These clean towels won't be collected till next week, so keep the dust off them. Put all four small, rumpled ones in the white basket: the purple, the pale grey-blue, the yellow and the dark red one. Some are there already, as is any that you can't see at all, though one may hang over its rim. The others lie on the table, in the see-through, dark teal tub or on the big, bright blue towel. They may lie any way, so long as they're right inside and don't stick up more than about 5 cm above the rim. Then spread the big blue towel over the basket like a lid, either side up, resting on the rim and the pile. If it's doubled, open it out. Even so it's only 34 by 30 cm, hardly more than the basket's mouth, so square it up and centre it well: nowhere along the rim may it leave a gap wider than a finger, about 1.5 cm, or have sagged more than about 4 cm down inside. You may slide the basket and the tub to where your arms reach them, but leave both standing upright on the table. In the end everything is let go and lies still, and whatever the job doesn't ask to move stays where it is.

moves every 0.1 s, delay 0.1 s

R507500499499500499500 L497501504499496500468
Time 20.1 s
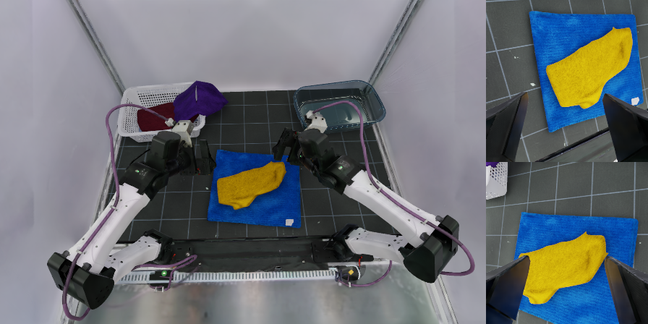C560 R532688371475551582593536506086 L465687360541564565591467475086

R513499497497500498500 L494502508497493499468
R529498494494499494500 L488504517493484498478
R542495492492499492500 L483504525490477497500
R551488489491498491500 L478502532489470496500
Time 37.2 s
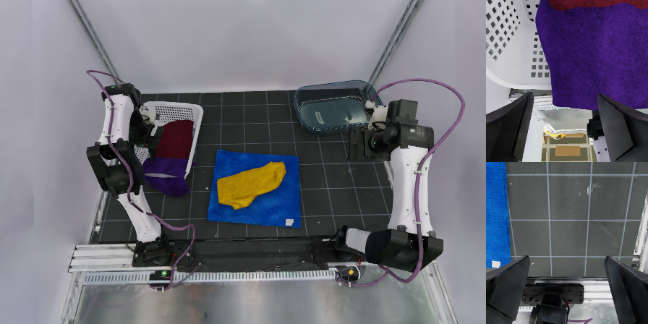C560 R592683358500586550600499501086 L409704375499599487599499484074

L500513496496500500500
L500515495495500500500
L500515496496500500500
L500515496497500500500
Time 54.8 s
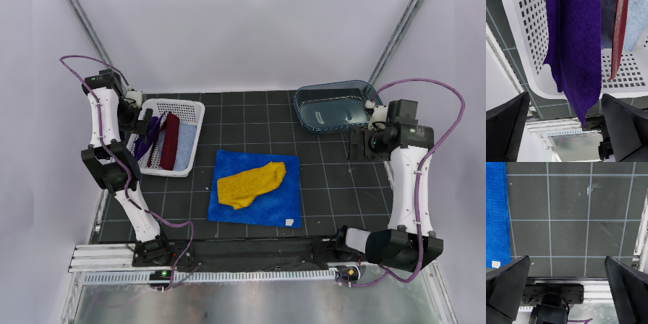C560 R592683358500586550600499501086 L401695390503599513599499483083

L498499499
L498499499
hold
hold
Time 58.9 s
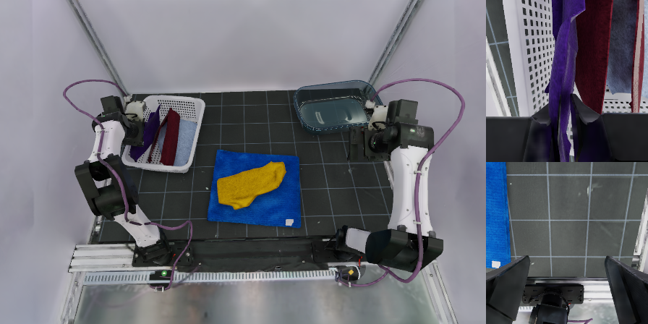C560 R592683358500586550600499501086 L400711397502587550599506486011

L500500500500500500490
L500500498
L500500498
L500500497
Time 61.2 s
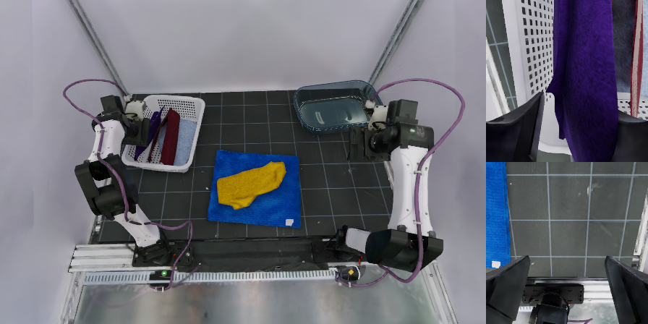C560 R592683358500586550600499501086 L400710397503588548599504486049

L500476515501502494500
L500482519502501495500
L501489519502501496500
L501492517502501497500
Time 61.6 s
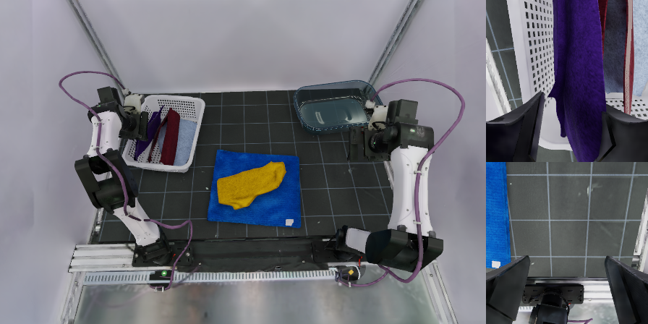C560 R592683358500586550600499501086 L400707401506588547599501485049

L501493515503500497500
L501492515504500498500
L502492514504501498500
L502492516505501498500
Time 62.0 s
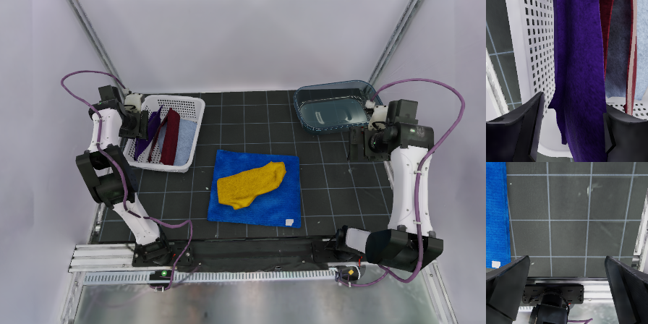C560 R592683358500586550600499501086 L399709403507589545599500486049

L502493517505501499500
L503493517505501499500
L502490516506501499500
L501487516507501499500
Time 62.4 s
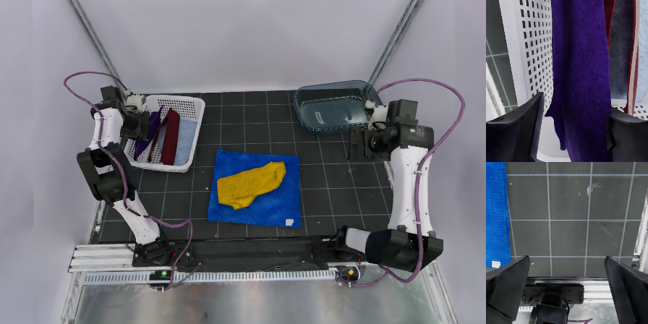C560 R592683358500586550600499501086 L400711403507590543599499486049

L499485515507501500500
L499484515508501500500
L499484515508501500500
L499484515508501500500
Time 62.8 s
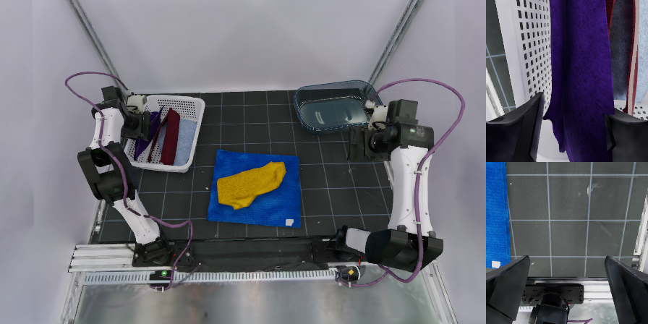C560 R592683358500586550600499501086 L400712404508590543599499486049

L500485513507501500500
L500489509505501500500
L501494504
L501498500
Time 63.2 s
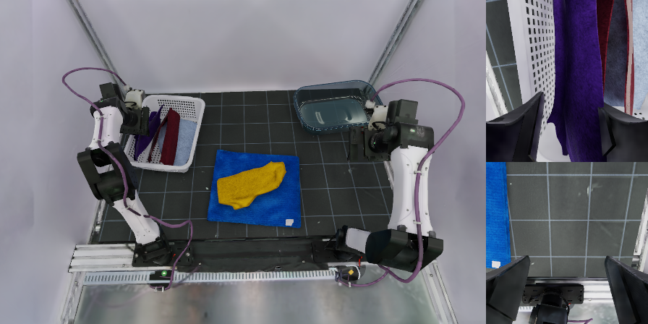C560 R592683358500586550600499501086 L400708407508587548599500485049

hold
hold
hold
L500501498497500500506
L500502497494500501506
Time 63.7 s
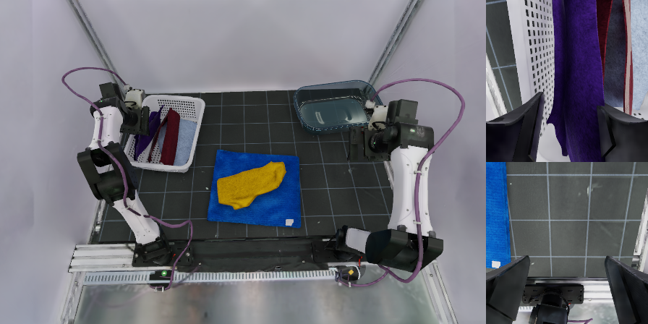C560 R592683358500586550600499501086 L400708408508587549599499485050

L500507495488500501505
L500516491480499502500
L501526485472499503500
L500531478467499504500
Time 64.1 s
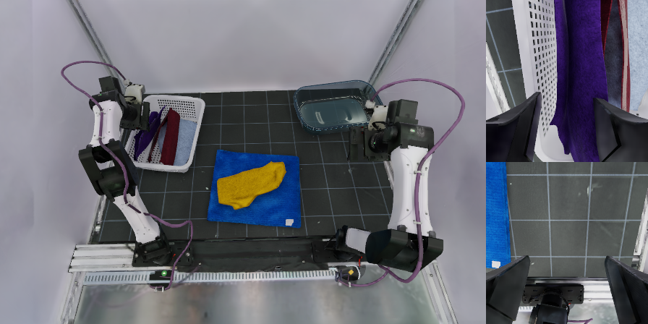C560 R592683358500586550600499501086 L400706411508589545599500484055

L499529473467498504500
L497527471469498505500
L497521469475498504500
L497514471480498504500
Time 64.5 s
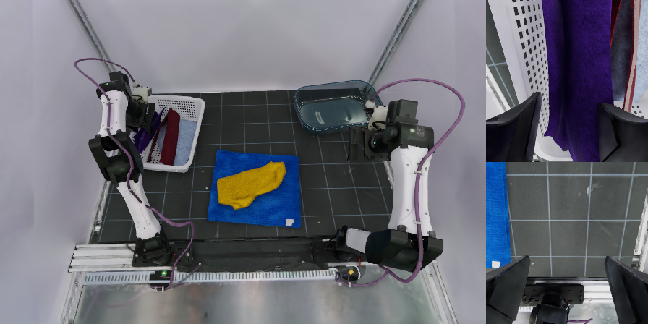C560 R592683358500586550600499501086 L401712411506597524599498484055

L497510474485498503460
L496508477487499503460
L495510479488499502460
L493512480488499503477
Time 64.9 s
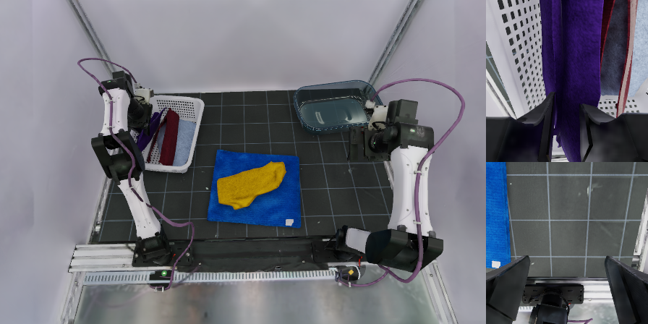C560 R592683358500586550600499501086 L402712409506598521599497484021

L493511483490499503479
L494510485492499503480
L495509487493500502480
L497508490494500502490
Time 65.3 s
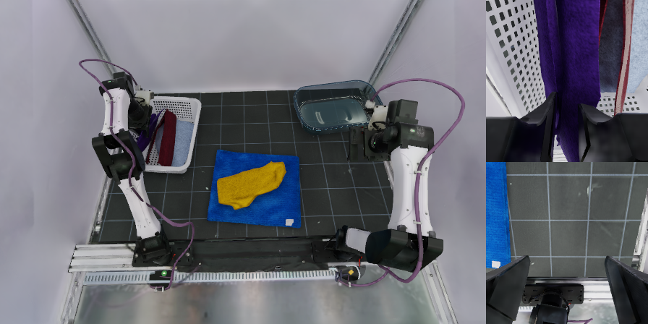C560 R592683358500586550600499501086 L401713407504599516599499485020

L499505493496500500490
L499500496
L500492500500500499490
L501484503502500499490
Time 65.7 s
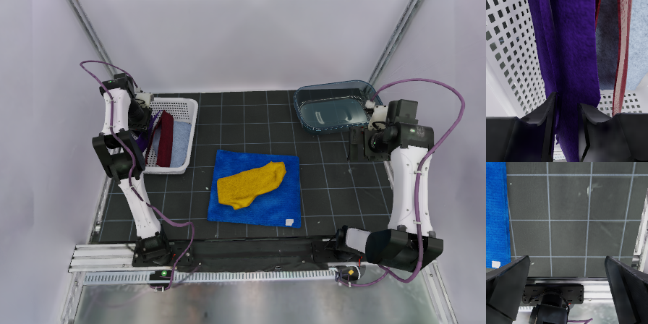C560 R592683358500586550600499501086 L401713405503599512599499485020

L502482511507500498490
L503481518511500498490
L503486523518500497490
L503490527524500496490
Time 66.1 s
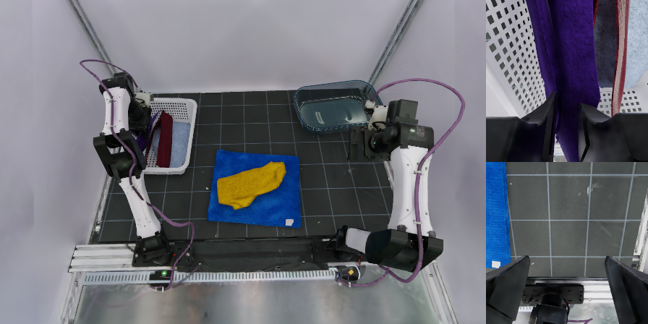C560 R592683358500586550600499501086 L400713405502599511599499485019

L503490525524500496490
L501489527526500497490
L499493525525500496490
L498496525525500496490
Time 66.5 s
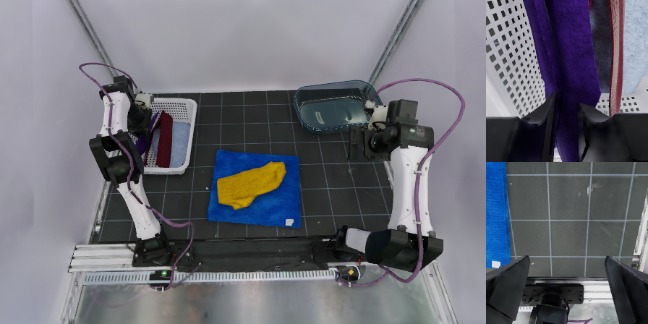C560 R592683358500586550600499501086 L402714404504598521599499485019

L496497525525500496490
L496498524522500497490
L496501523521501497490
L496504523521501497490
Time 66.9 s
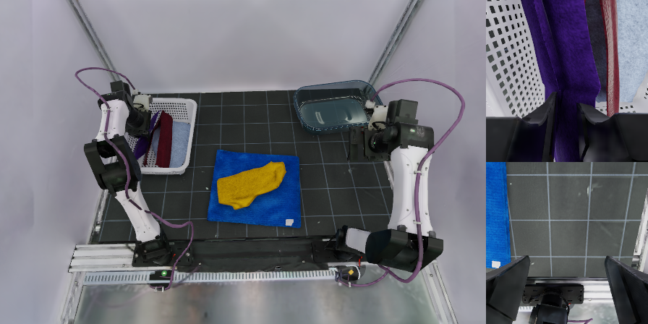C560 R592683358500586550600499501086 L402714404506595531599499485019

L495504523519501497490
L494503523516500498490
L494503523512500498490
L494503522511500499490
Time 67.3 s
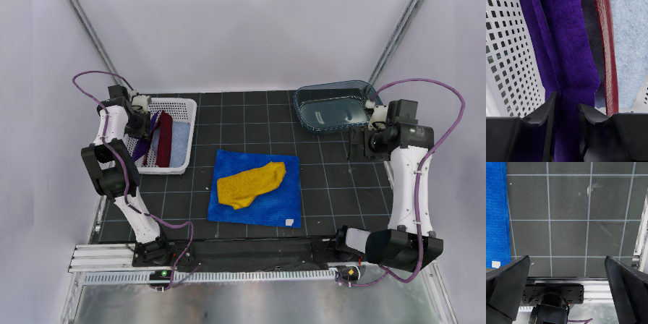C560 R592683358500586550600499501086 L403714405508592539599499484018

L494503520510500499490
L495503519509500499490
L495503518509500499490
L495502518509500499490
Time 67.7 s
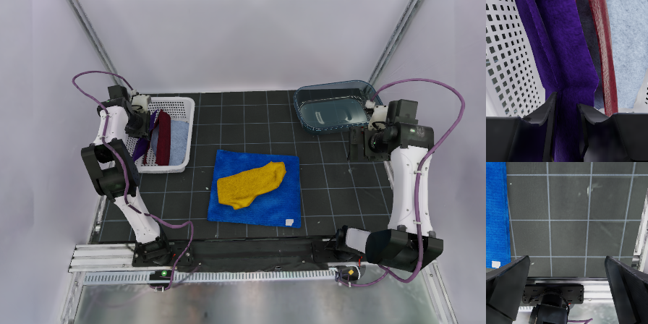C560 R592683358500586550600499501086 L402714406507591540599499484018

L495502518509500499490
L496502517509500499490
L496502517509500499490
L496502517509500499490
L496502517508500499490
L496502517508500499490
L496502517508500499490
L495502517508500499490
L496498515508499499490
L496495514508499499490
L497486511508499499490
L497478508508498499490
L498469505509497499490
L499461502509496499490
L500453502514495499490
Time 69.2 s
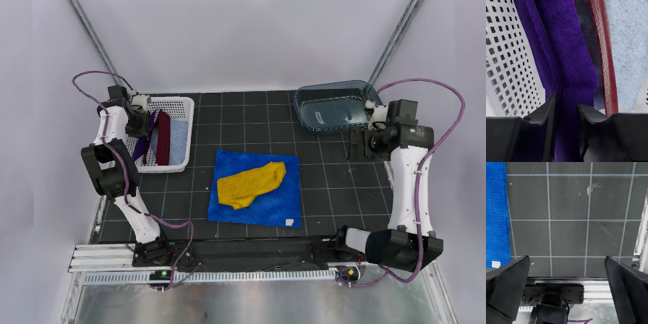C560 R592683358500586550600499501086 L402714406507591541599499485018

L501446503519493498490
L502440508527492498490
L504439514533492498490
L504444521533494498490
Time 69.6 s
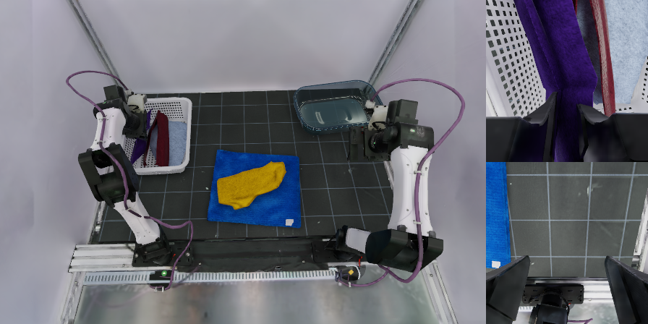C560 R592683358500586550600499501086 L401709401503589546600500493018

L503448528532496498490
L502455529527498499490
L503460526523500499490
L504461523521501499490
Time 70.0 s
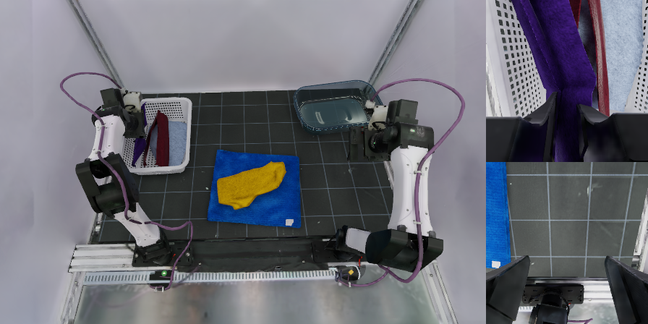C560 R592683358500586550600499501086 L401706403501584554600500498017

L504460522520502499490
L504461521520502499490
L504460521520503500490
L504462520518503500490
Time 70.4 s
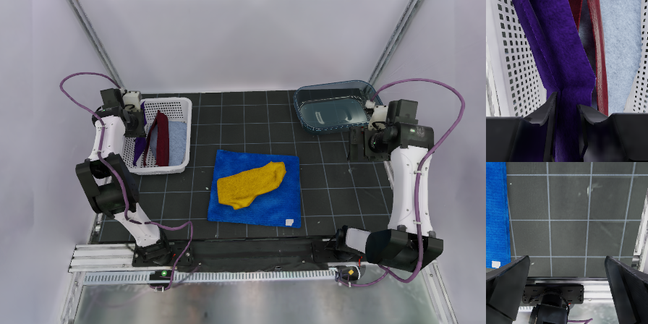C560 R592683358500586550600499501086 L401705404500582557600500499017

L503469517515503500490
L502481514511502499490
L501491511506502499490
L500498507
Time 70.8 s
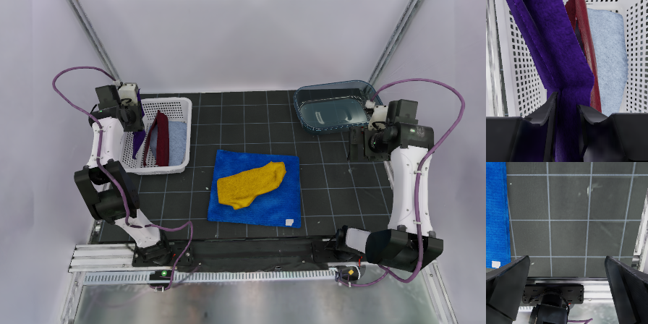C560 R592683358500586550600499501086 L402696407502574567600500497017

L499501503
L499502501
L499503501
L499503501
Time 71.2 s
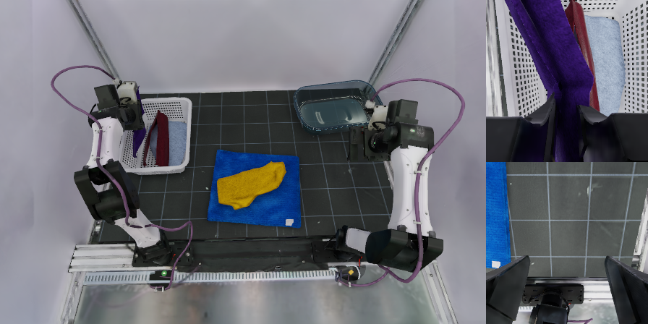C560 R592683358500586550600499501086 L403695408503572569600499496017

L499503501
L499503501
L499503501
L499503501
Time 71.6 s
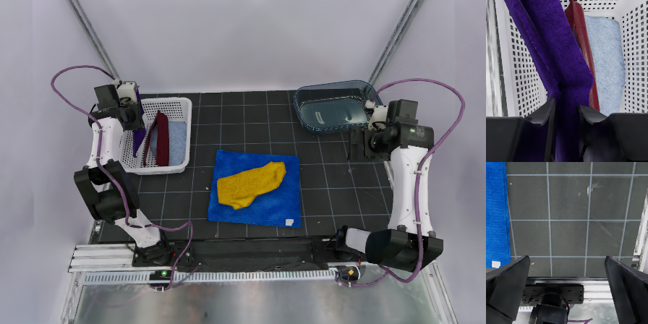C560 R592683358500586550600499501086 L403695409503572569600499496016

L499502501
hold
hold
L499498500
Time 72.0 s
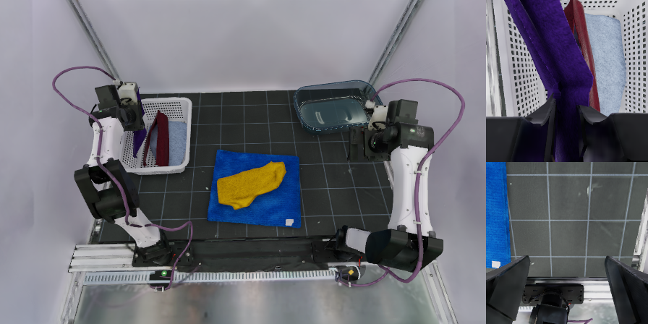C560 R592683358500586550600499501086 L403697409503573568600499496016

L499498500
L499498500
hold
hold
hold
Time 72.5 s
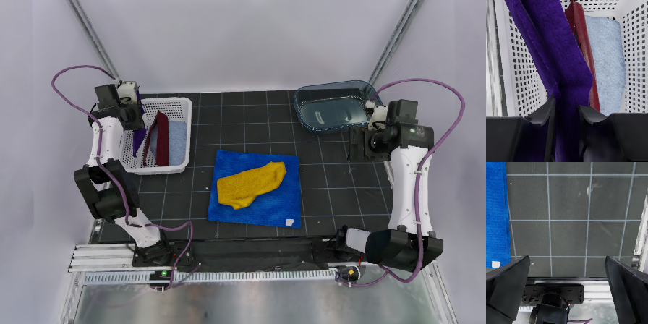C560 R592683358500586550600499501086 L402696409503572569600499496016

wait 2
L501502498500500505490
L502504498501501508490
L503506498502502514490
L507508498502503518490
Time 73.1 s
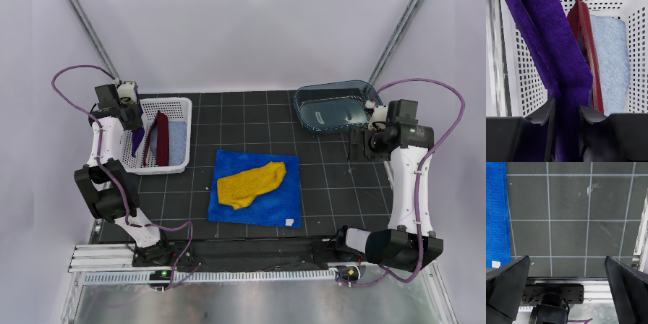C560 R592683358500586550600499501086 L401697409499573568600504497016

L508505497503504518490
L506498498505504520490
L502494499507503522490
L501493500507502520490
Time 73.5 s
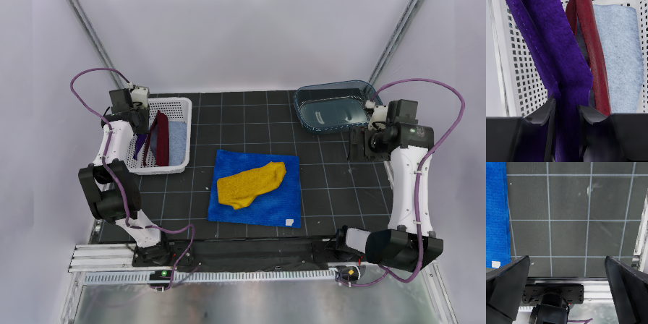C560 R592683358500586550600499501086 L404701408490573568598520493016

L503495500507503520490
L502497500507503521490
L501497499506502519490
L502496499507503521490
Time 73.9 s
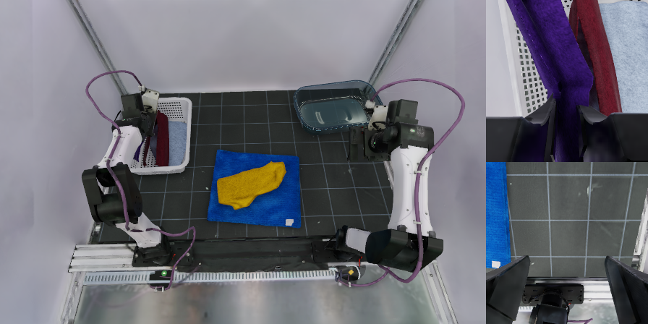C560 R592683358500586550600499501086 L406703408481569570592537489016

L502493500508503522490
L501493499508502520490
L502493499507502520490
L501492500508502521490
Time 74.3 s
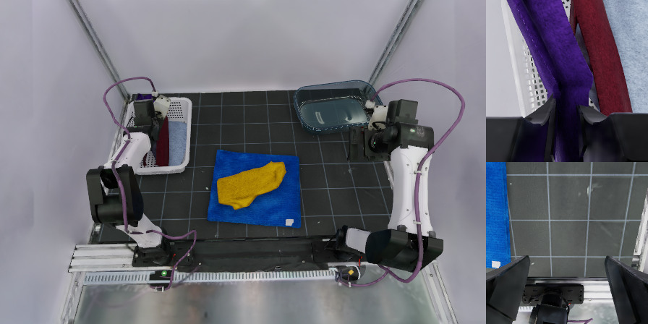C560 R592683358500586550600499501086 L407705408474564572585550486016

L501492499508502519490
L501494498507501517490
L500493499507501516490
L499492499507500513490
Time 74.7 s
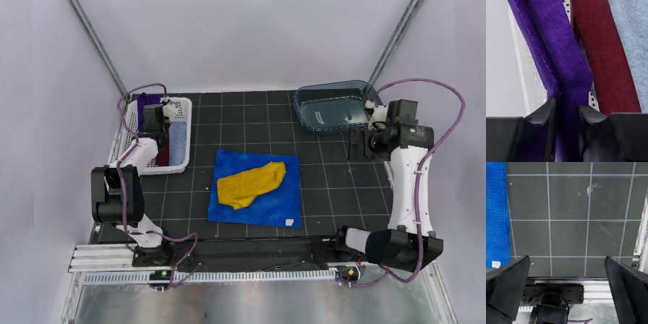C560 R592683358500586550600499501086 L408706409466557575574565485016

L500496498506500509490
L501499497505500506490
L501501497504499503490
L502505496503499502490
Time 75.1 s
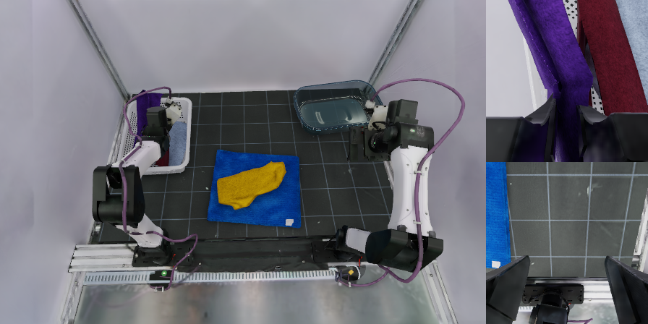C560 R592683358500586550600499501086 L407706409463552577570570486016

L503507496503500502490
L503509496
L503512495
L504512496
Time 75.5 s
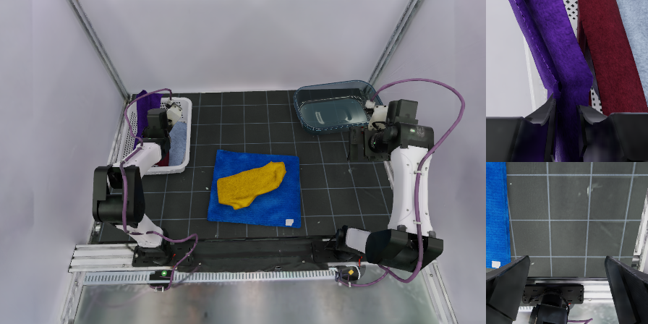C560 R592683358500586550600499501086 L408707409463551578570571488016

L504513497
L504515496
L504517496
L503516495
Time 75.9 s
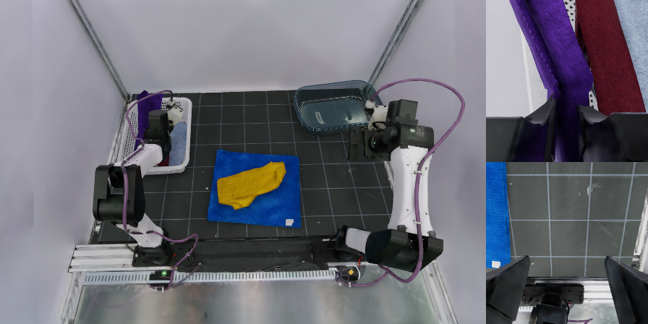C560 R592683358500586550600499501086 L408708409463550578570571488016

L503515495
L503514496
L503512496
L503510495
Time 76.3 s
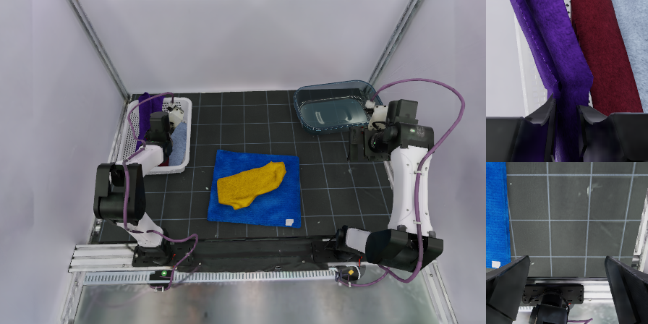C560 R592683358500586550600499501086 L408710409463550578570571488016

L503509495
L502509494
L502509494
L502509494
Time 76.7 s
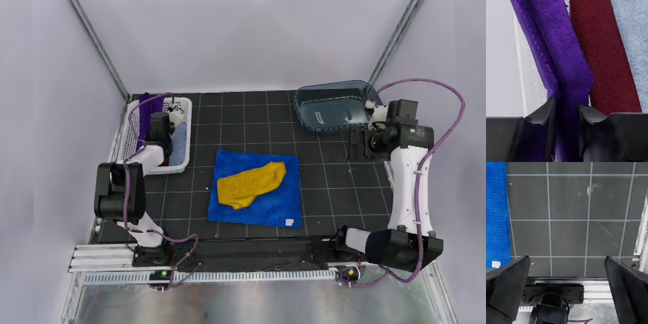C560 R592683358500586550600499501086 L408711409462549578569571488016

L502507495
L501503498
hold
hold
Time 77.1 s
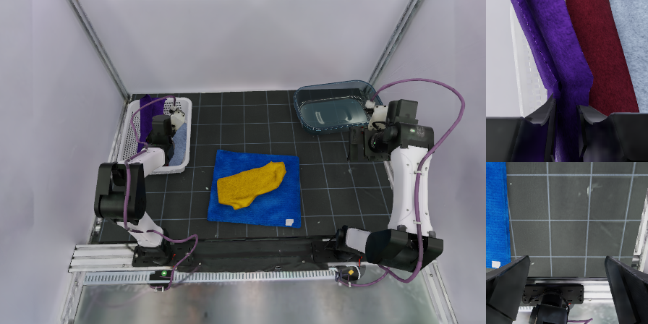C560 R592683358500586550600499501086 L409712408462549578569572489016

hold
hold
L501501499499500500524
L500501499499500500524
